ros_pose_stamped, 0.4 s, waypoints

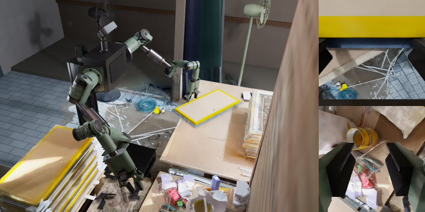R 501 -767 304, 47 -1 -89, -83 -34 -44, 32. L 455 416 20, -7 5 -100, -53 -85 0, 74. Camera 863 -1476 1272, -28 78 -56, 94 34 0
right_pose: {position: {x: 0.5013, y: -0.7672, z: 0.3043}, orientation: {x: -0.794, y: 0.558, z: -0.198, w: 0.135}}
right_gripper: {position: 0.0321}
left_pose: {position: {x: 0.4548, y: 0.4164, z: 0.0197}, orientation: {x: -0.960, y: 0.278, z: 0.042, w: 0.014}}
left_gripper: {position: 0.0739}

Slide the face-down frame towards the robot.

right_pose: {position: {x: 0.5030, y: -0.7641, z: 0.3040}, orientation: {x: -0.794, y: 0.559, z: -0.199, w: 0.133}}
right_gripper: {position: 0.0344}
left_pose: {position: {x: 0.4562, y: 0.4127, z: 0.0317}, orientation: {x: -0.961, y: 0.274, z: 0.041, w: 0.013}}
left_gripper: {position: 0.0753}
